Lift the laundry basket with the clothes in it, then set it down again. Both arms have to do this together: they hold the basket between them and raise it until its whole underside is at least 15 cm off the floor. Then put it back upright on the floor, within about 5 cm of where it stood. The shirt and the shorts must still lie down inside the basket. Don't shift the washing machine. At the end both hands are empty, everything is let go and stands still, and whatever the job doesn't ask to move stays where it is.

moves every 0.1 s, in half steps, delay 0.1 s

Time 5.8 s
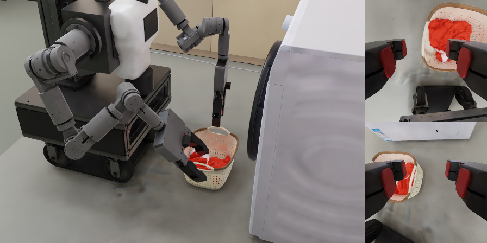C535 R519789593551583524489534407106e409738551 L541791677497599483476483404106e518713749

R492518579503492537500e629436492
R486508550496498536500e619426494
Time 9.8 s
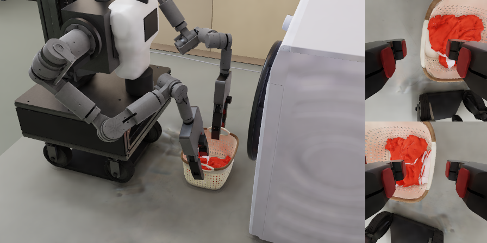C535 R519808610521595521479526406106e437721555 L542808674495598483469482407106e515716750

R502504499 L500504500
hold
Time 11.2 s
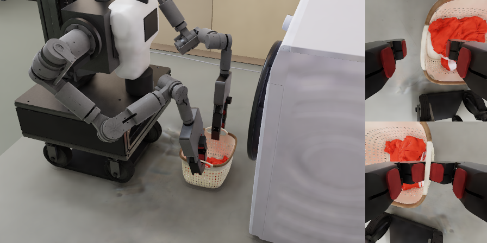C535 R519810610521596521478525406002e437721555 L542808674495598483469482407106e515717750

hold
L500500500500502500460
L500500500500502500460
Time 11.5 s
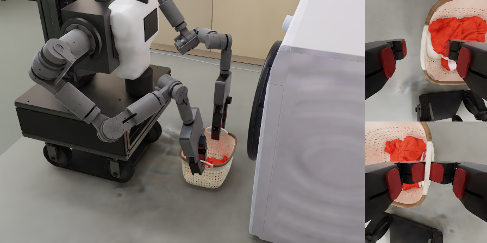C535 R519809610521596521478525406002e437721555 L542809674494598483468482407059e515717750

L499500498500500500460
L500500500500500500460
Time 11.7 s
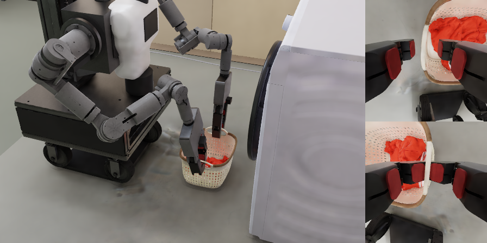C535 R519810609521596521478525406002e437721555 L542809674495598483468482407030e515717749

L500500500500500500476
L500500500500500500479
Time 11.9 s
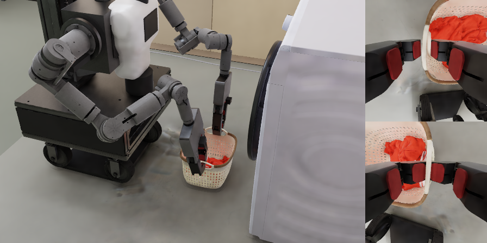C535 R519810609521596521477525406001e437721555 L541809674494598483467482407004e515717749

hold
hold
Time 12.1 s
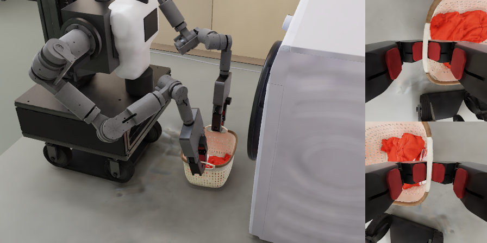C535 R519809609521595521477526406002e437721554 L541809674494598483468482407002e515717749

hold
hold
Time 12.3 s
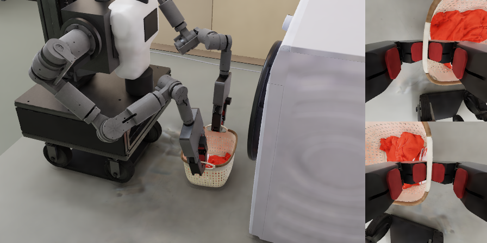C535 R519809609521595521477526406002e437721554 L541809674494598483468482407002e515717750

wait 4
R500486500 L500486500
R500472500 L500474500
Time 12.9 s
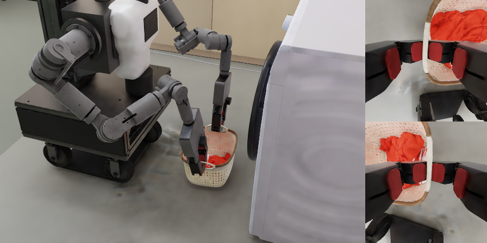C535 R519808609521595521477525406002e438721554 L541808674494598483468482407002e515716749

R500448500 L500450500
R498430501 L500428500
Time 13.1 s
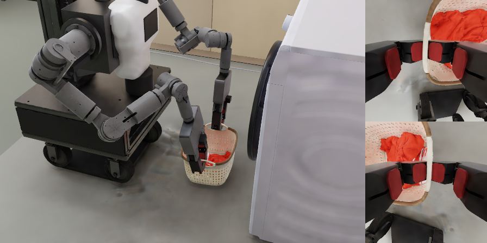C535 R519803609521595521477526406002e439719554 L541804674494598483468482407002e516715749

R500414500 L502412499
R502404499 L500404500
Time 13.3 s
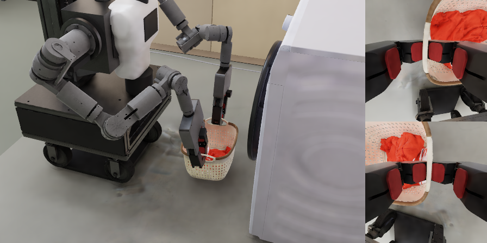C535 R519794609521595521477526406002e442716554 L541794674494598483468482407002e519711748

R500404500 L500404500
R500406500 L500406500
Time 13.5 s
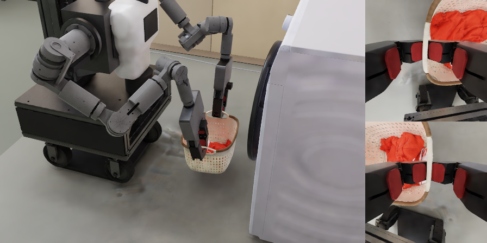C535 R519784609521595521478525406002e446712553 L541784674494598483468482407002e521706746

R500418500 L500418500
R500430500 L500430500
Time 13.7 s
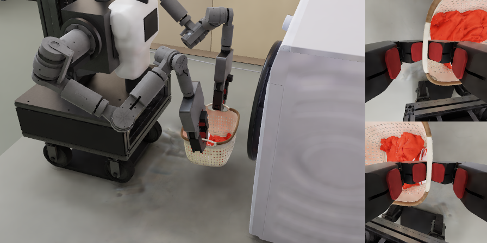C535 R519775609521595521477526406002e449707554 L541775673494598483468482407002e523702744

R499452503 L500452500
R500470500 L500470500
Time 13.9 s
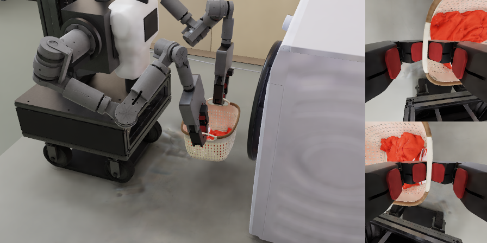C535 R520769609522595521477525406002e451704554 L542769673495598483468482407002e524699743

R500486500 L500486500
Re501504508 L500496500
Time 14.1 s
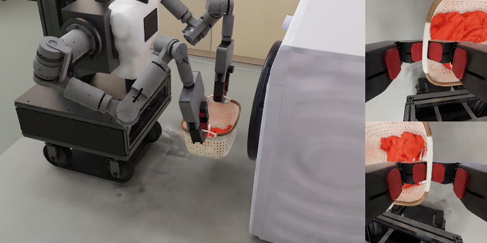C535 R519767610521595521478526406002e451703554 L541767674494598483468482407002e524698742

hold
hold
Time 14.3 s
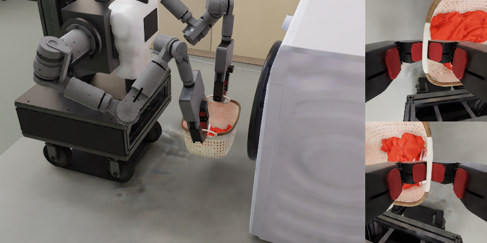C535 R520767609522595521477525406002e452703555 L541767674494598483468482407002e524698742

hold
hold
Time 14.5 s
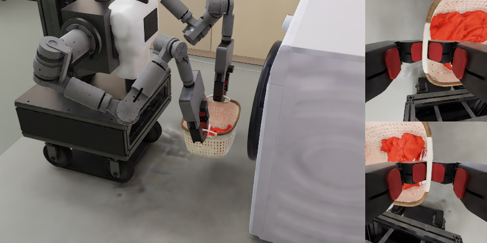C535 R519767609522595521477525406002e451703555 L541767674494598483468482407002e524698742

R500512500 L500512500
R500524500 L500522500
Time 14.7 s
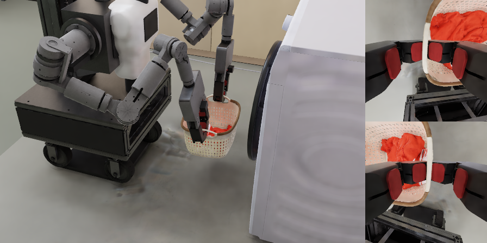C535 R519768609521595521477526406002e451704555 L542768673494598483468482407002e524698742

R500528500 L502526499
R500528500 L500528500
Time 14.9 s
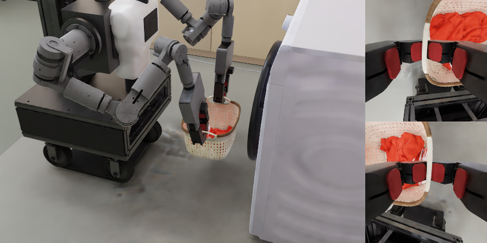C535 R519771610521595521477525406002e450706555 L542770673494598483468482407002e524699743

R500528500 L500528500
R500528500 L500528500
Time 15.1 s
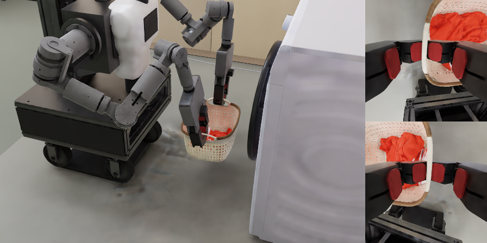C535 R519774610521596521478525406002e449707555 L541773673494598483468482407002e523701743

R502526499 L500526500
R502526499 L500524500
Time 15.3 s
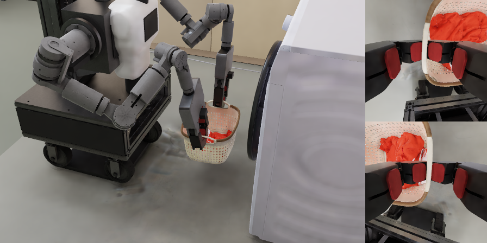C535 R519777610521596521478525406002e448709555 L542776673494598483468482407002e523703744

R500526500 L500526500
R500528500 L500528500
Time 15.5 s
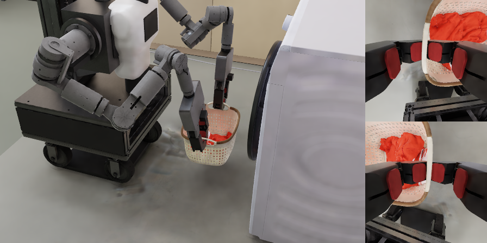C535 R519779610521595521478526406002e447710555 L542779673495598483468482407002e522704745

R500528500 L500528500
R500528500 L500528500
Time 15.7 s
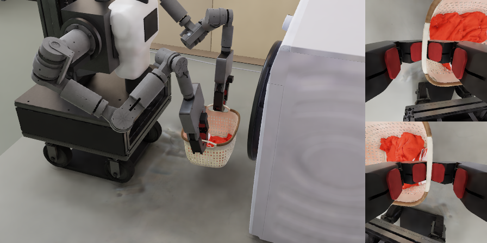C535 R519782610521595521478526406002e446712555 L542782673495598483468482407002e521706745

R500528500 L500526500
R500526500 L500524500
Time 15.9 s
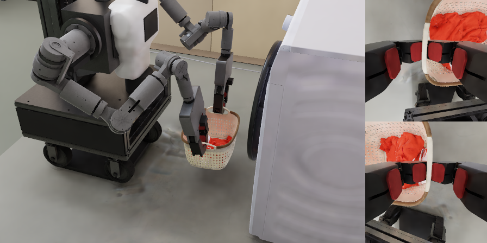C535 R519785610521595521478526406002e445713555 L542785673495598483468482407002e521707746

R500526500 L500526500
R500526500 L501528502
